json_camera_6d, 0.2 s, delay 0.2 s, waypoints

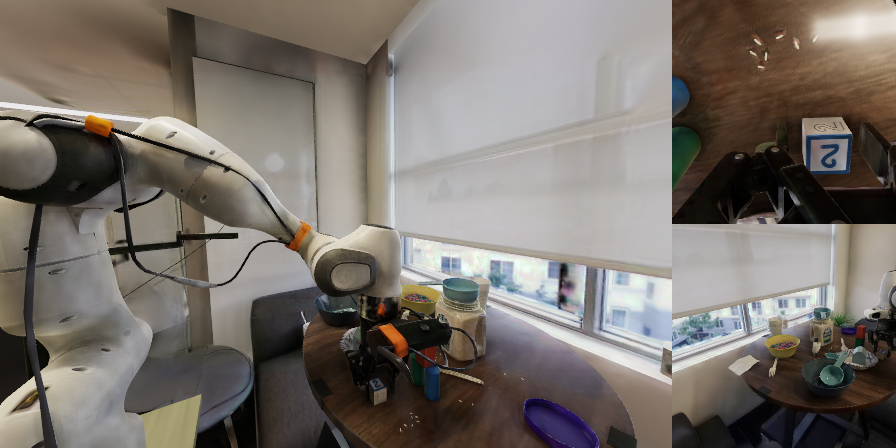R 90 348 445, 2 100 7, -95 4 -31, 55. Camera 403, -2 -100 -7
{"arm": {"position": [0.090, 0.348, 0.445], "rotation": [0.315, 0.063, -0.947, -0.949, 0.040, -0.313], "gripper": 0.055}}

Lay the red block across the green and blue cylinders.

{"arm": {"position": [0.092, 0.349, 0.446], "rotation": [0.328, 0.063, -0.943, -0.945, 0.038, -0.326], "gripper": 0.054}}
